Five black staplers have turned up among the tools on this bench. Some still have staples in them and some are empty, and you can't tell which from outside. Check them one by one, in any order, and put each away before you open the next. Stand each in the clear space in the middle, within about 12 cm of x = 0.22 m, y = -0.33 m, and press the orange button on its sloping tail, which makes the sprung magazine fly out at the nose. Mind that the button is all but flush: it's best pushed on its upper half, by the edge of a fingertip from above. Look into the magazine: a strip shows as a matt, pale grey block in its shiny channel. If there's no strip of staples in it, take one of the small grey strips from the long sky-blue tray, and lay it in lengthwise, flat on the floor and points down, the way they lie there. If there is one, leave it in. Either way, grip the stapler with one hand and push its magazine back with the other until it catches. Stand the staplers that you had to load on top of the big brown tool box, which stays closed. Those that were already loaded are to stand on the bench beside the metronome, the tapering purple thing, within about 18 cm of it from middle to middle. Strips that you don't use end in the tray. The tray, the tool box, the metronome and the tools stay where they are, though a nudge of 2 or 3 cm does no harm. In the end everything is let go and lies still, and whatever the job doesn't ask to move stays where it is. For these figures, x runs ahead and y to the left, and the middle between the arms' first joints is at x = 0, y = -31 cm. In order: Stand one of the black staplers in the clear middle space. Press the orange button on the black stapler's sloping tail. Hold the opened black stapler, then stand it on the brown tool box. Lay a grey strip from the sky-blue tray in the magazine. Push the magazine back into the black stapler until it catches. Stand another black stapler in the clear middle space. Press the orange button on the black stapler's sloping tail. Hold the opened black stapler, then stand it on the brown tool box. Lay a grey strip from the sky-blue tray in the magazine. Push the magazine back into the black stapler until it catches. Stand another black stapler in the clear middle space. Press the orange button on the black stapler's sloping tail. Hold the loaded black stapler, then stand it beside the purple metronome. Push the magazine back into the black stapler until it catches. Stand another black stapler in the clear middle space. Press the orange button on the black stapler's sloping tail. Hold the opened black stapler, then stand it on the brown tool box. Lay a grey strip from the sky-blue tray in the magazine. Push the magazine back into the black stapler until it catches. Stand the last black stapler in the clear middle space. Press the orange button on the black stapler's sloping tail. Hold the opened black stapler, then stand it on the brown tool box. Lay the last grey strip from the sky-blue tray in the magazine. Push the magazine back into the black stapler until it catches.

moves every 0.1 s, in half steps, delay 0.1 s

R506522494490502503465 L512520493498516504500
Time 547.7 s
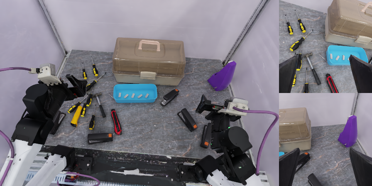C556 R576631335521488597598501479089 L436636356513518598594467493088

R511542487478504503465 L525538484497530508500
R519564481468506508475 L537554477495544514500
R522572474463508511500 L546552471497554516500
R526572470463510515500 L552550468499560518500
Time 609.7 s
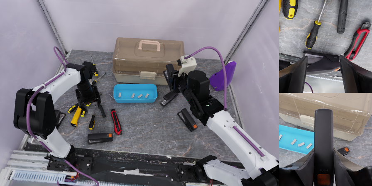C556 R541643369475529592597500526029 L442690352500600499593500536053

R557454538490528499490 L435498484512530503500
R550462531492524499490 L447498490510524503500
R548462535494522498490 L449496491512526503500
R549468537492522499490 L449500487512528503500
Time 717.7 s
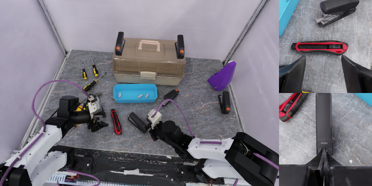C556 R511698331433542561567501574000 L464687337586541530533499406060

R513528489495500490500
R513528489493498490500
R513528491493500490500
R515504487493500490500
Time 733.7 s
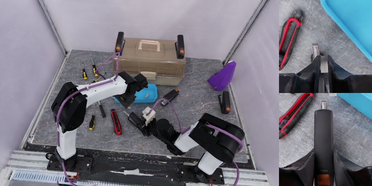C556 R502701339430533563567500574029 L484694360473591531567495574011

L487530479493500513490
L489520487497500510490
L492510495498500506490
L490500499
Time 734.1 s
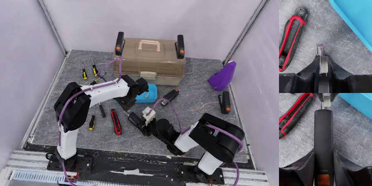C556 R502701339430533563567500574029 L484698357470591528568500574011

L494496500
L494496500
L496496500
L496496498
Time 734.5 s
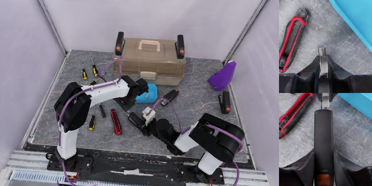C556 R502701339430533563567500574029 L483699357469591528568500574011

L496496498
L496496498
hold
hold
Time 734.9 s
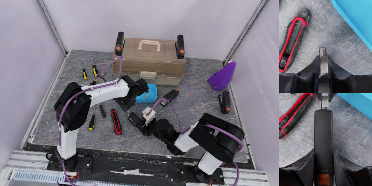C556 R502701339430533563567500574029 L483699357469591528568501574011

hold
L500500500
L500502500500500500490
L500506500498498502490
L500508500
L500510500
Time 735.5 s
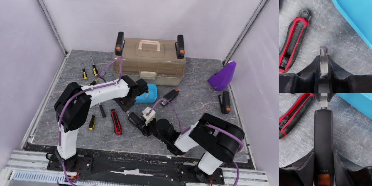C556 R502701339430533563567500574029 L482699356468591528568502574011

L500512502498500502490
L500512502
L500512502
L502512502
L502512502
L500512502
L502510502
L502506502
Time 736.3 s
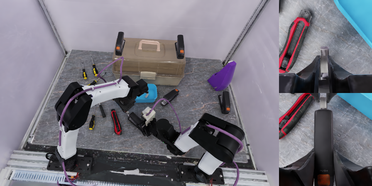C556 R502701339430533563567500574029 L482700356467591527568503574011

L502502504
L502500504
L504498504
L504498504
L504498504
L502498504
L504498504
L504498502
L504498502
L504498504
L504498506
L506498506
L509498507
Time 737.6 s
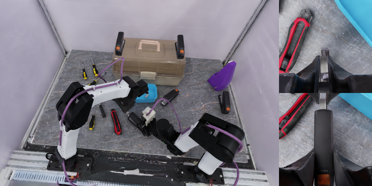C556 R502701339430533563567500574029 L482701356466590526568504574011

L511498507
L509496507
L506496506
L504494504
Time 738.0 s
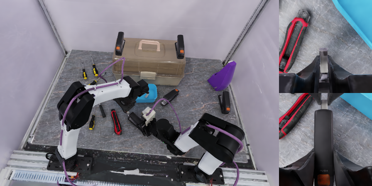C556 R502701339430533563567500574029 L482701357466590526568504574011

L504494504
L504494504
L502496504
hold
hold
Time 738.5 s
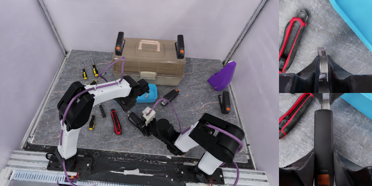C556 R502701339430533563567500574029 L483701357467591527568503574011

hold
L500500498
L498502496
L496502496
L496504496
L496504496
L496504496
L496504496
L496504496
L496504494
L494504494
L494502494
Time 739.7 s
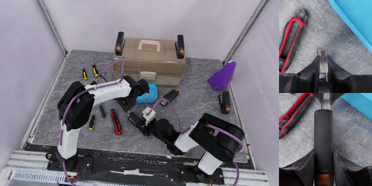C556 R502701339430533563567500574029 L483701357467591527568503574011

L496500496
hold
L500496500
L500496500
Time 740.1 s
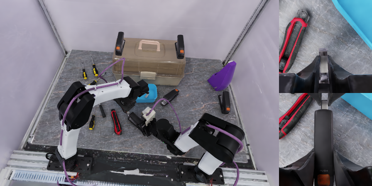C556 R502701339430533563567500574029 L482702357467590526568504574011

L500494500
L500496500
L500496500
L500496500
L500494500
L500496500
L500496500
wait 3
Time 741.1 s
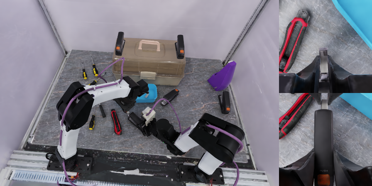C556 R502701339430533563567500574029 L482701357467591527568503574011

L500504500498500502490
L500508500
L498510500
L498512498496500504490
L498512498
L500512498
L498512498
L498512498
L498512498
L498512498
L500510498
L500502500
hold
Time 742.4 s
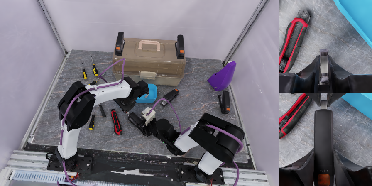C556 R502701339430533563567500574029 L482702356466590526568505574011

hold
hold
hold
hold
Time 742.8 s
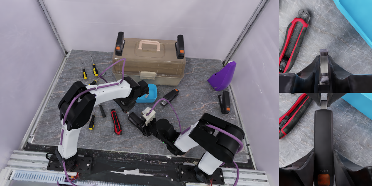C556 R502701339430533563567500574029 L482702356465590525568505574011

L500500500500500500514
L500500500500500500512
L500500500500500500510
hold
L500478506
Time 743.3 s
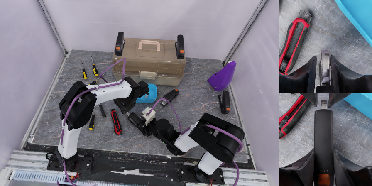C556 R502701339430533563567500574029 L482703356464590524568507573023

L499456508
L493438513
L485428515
L481440511
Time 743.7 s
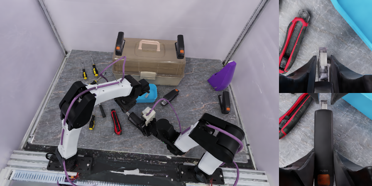C556 R502701339430533563567500574029 L483700357465590525567506574023

L482454505
L488464501
L494468498
L496468502504502496500
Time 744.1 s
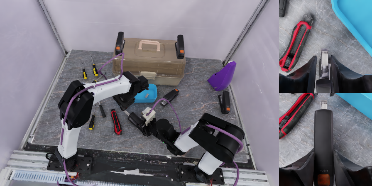C556 R502701339430533563567500574029 L481697358463590523567508574023

L498468502504502496500
L498470502504502496500
L498480504
L498492502
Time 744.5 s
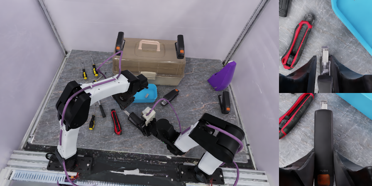C556 R502701339430533563567500574029 L481693358465590525568506574023

hold
L500506500
L500506500
L500506500
L500506500
L500506500
L500504500
L500504500
L500504500
L500504500
L496510504491498489477
